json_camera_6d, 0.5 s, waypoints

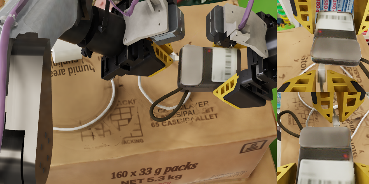R 116 -33 858, -73 27 62, 4 -90 44, 66. L 38 -52 867, 79 26 55, 1 90 -43, 9. Camera 851, -4 -39 -92
{"right": {"position": [0.116, -0.033, 0.858], "rotation": [-0.681, -0.351, -0.643, 0.043, -0.896, 0.443], "gripper": 0.066}, "left": {"position": [0.038, -0.052, 0.867], "rotation": [0.607, -0.348, -0.714, 0.009, 0.902, -0.431], "gripper": 0.009}}

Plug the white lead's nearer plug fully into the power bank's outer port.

{"right": {"position": [0.099, -0.016, 0.831], "rotation": [-0.610, -0.325, -0.723, -0.004, -0.910, 0.414], "gripper": 0.024}, "left": {"position": [0.063, -0.031, 0.839], "rotation": [0.559, -0.320, -0.765, -0.028, 0.915, -0.403], "gripper": 0.000}}
